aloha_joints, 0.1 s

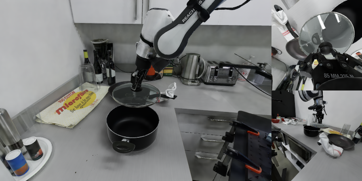R joints -5 20 9 -123 -12 158 8, 638 59 216, 27 1 -96, -11 99 -2, 47. Camera 277 540 497, 54 -71 -45, -79 -61 1
[-0.083, 0.342, 0.165, -2.141, -0.205, 2.765, 0.141, 0.54]

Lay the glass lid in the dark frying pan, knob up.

[-0.131, 0.384, 0.172, -2.048, -0.160, 2.723, 0.086, 0.09]
